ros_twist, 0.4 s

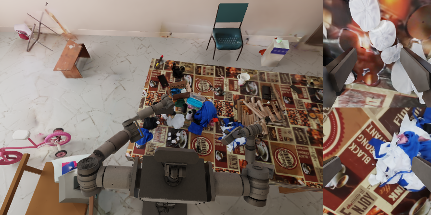R 373 -418 130, 28 0 -96, 62 -76 18, 80. L 579 60 34, 4 0 -100, 13 -99 0, 49. Camera -121 45 1331, 52 3 -86, 6 -100 0

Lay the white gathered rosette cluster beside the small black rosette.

right_twist: {linear: {x: 0.000, y: 0.000, z: 0.000}, angular: {x: 0.00, y: 0.00, z: 0.00}}
right_gripper: {position: 0.080}
left_twist: {linear: {x: 0.028, y: -0.006, z: 0.001}, angular: {x: -0.02, y: -0.05, z: 0.78}}
left_gripper: {position: 0.048}
